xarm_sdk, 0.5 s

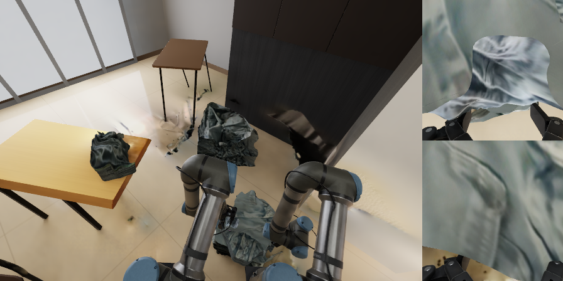R 301 -415 242, 7 24 -97, 81 -58 -9, 88. L 393 -98 229, -8 -23 -97, -94 33 0, 88. Camera -93 23 1515, 70 0 -72, 3 -100 3
right.set_servo_cartesian([301.0, -415.4, 242.1, -175.0, -13.8, 52.8])
right.set_gripper_position(850)
left.set_servo_cartesian([392.9, -97.8, 229.4, 179.9, -13.9, -109.5])
left.set_gripper_position(849)

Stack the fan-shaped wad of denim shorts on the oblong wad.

right.set_servo_cartesian([296.2, -430.3, 249.8, -174.9, -14.2, 53.0])
left.set_servo_cartesian([399.0, -83.7, 237.0, 180.1, -14.1, -109.6])
left.set_gripper_position(850)
